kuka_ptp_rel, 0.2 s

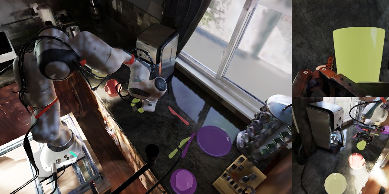R joints -15 11 2 -134 33 130 45, 472 -22 28, -6 45 -89, 99 13 -1, 88. Camera 107 -614 915, 37 54 -76, 82 -57 0

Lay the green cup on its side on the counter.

PTP_REL {A1 2.97, A2 -2.22, A3 0.55, A4 -2.89, A5 -9.33, A6 5.72, A7 10.35}
